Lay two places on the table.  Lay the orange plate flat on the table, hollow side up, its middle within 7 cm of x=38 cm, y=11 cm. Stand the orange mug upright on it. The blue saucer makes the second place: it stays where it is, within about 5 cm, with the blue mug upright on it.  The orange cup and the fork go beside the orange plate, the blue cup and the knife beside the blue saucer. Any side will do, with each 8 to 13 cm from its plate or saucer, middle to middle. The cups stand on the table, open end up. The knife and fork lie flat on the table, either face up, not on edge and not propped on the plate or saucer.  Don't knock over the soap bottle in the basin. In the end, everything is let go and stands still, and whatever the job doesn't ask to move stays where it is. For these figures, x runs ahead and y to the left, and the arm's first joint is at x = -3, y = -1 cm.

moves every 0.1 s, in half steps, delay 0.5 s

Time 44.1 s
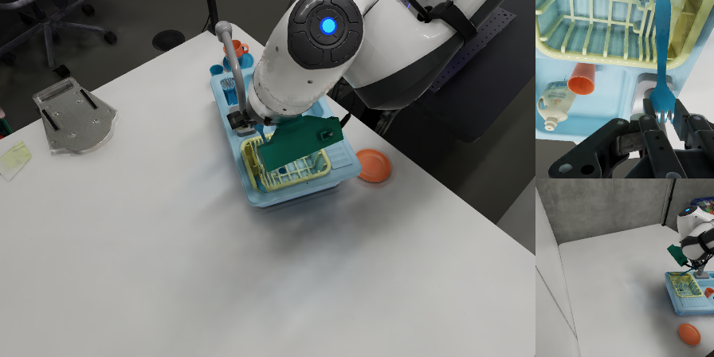C563 R499622342478589540415503448022e591493373

R628516465491408469490
R624518464491408469490
R619522464489408470490
R618524465489408470490
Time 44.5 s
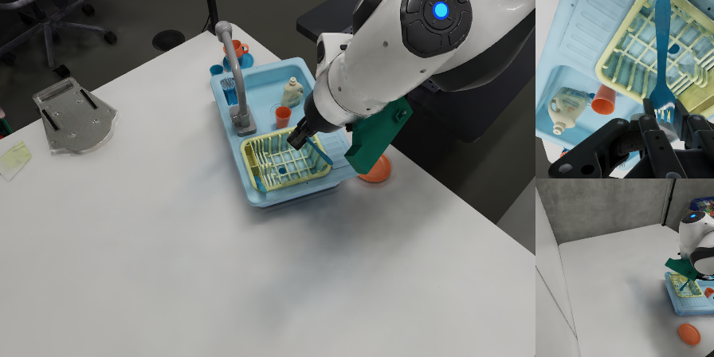C563 R521623335478593529446513417022e597484381

R619530462489410470490
R622534461490412467490
R625548457490412467490
R625560457490412467490
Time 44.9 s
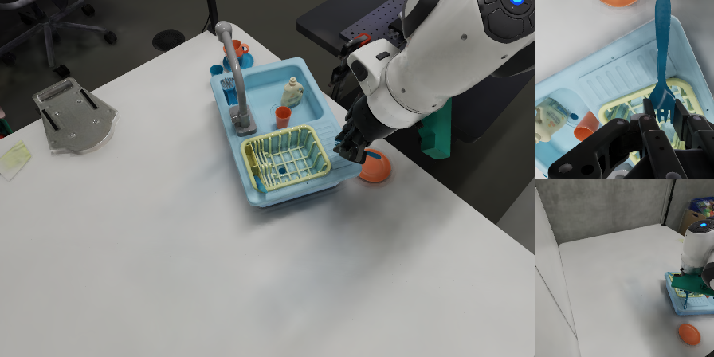C563 R544627329482597518497518402022e599480386

R611588459490418472490
R598616460491424473490
R571634467493442479490
R550642470493456483490
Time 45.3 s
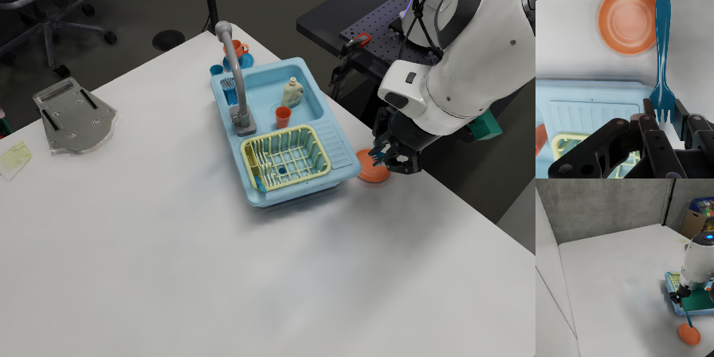C563 R561631325491599512538514409022e599479387

R524628470493474488490
R511610469493484490490
R500586470493492494490
R494566470492496497490
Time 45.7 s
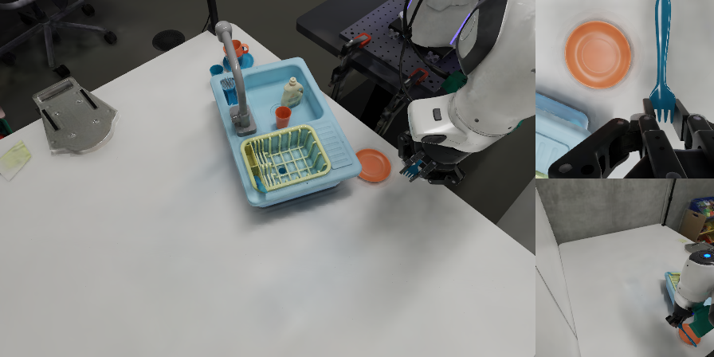C563 R579643322500600509572506431022e597484381

R493550473492498497490
R494540476492498497490
R493532479493498499490
R494528481493498499490
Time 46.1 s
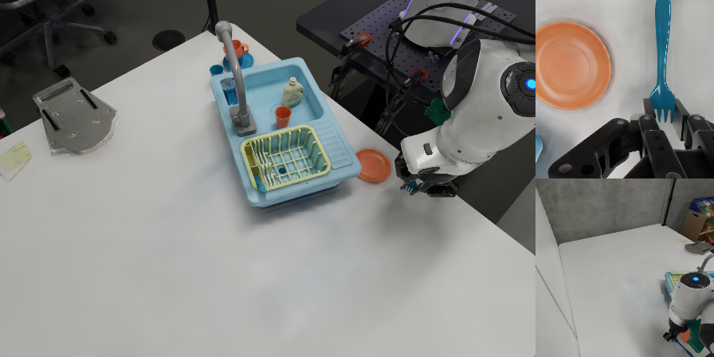C563 R583658321503600509580503440022e593494372

R494522481493500499490
R495520483493500499490
R495516483493500499490
R495516483493500499490
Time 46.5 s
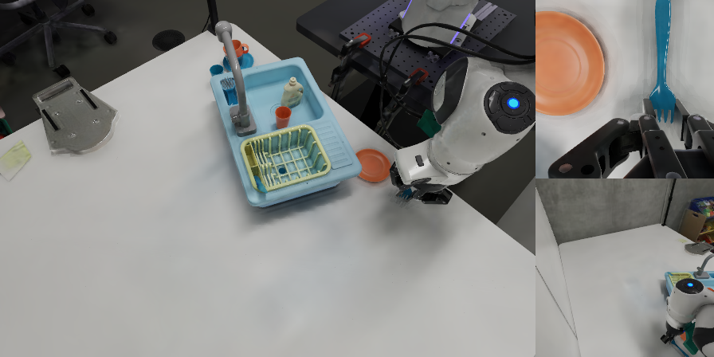C563 R583663320504600509580502440022e591498368

R495514483493500499490
R495514483493500499490
R497514488495498498516
R499512492497500497516
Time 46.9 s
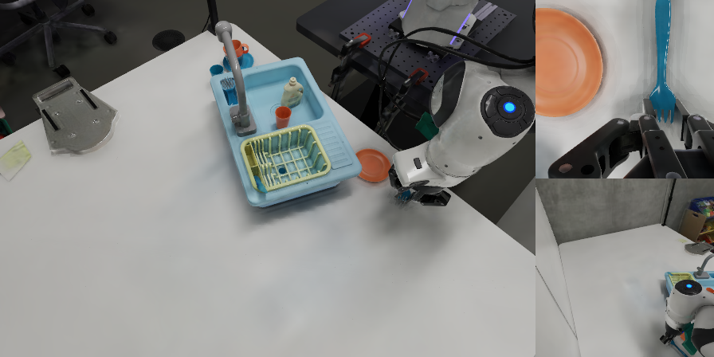C563 R583664320504600509580502440022e591499367

R500506496497500499516
R501502497499500498515
R502498499500500500506
R502496499
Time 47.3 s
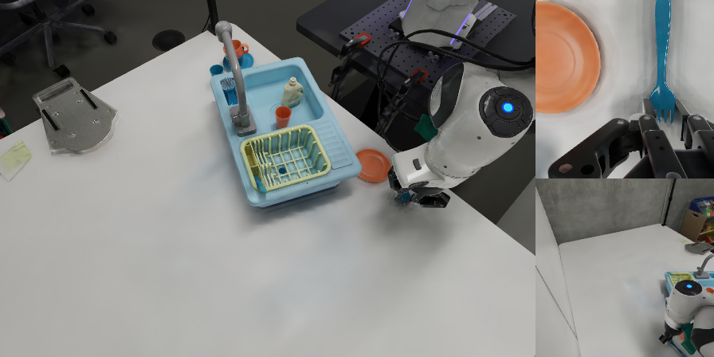C563 R582665318504600507580501441022e591500367

R501496502
R501496502
R501496502
R501496502
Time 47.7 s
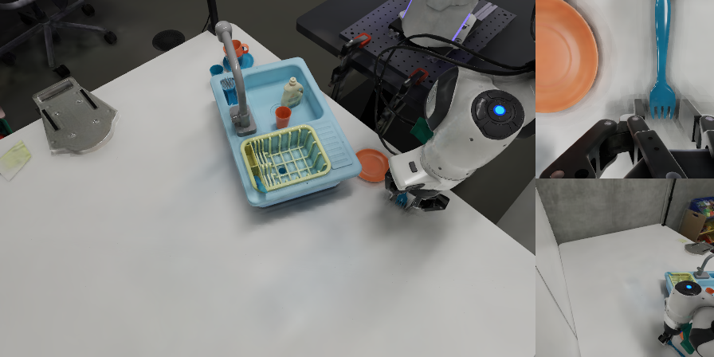C563 R582666318505600506581500441038e590502366

R501496502
R501496502
R501496502
R501496502
